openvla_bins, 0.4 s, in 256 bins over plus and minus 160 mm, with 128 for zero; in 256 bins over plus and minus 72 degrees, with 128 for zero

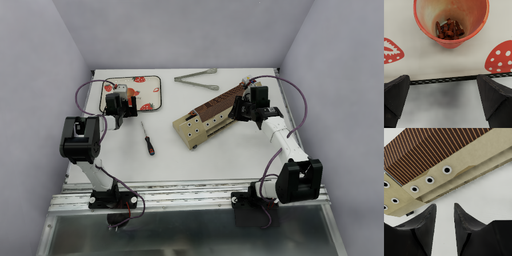R 182 -59 950, -35 -20 92, 93 9 37, 23. L -344 -100 1105, -4 -44 90, 100 -1 4, 87. Camera 958, 3 -50 -86

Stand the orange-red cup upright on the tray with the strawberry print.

128 128 128 128 128 128 69 126 127 129 128 128 127 255
